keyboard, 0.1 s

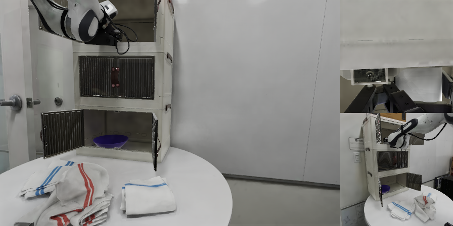R -304 -265 916, 7 18 98, -100 -4 7, 61. Camera 347, 0 12 99, 100 -3 0

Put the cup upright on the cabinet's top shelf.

> f3 x41
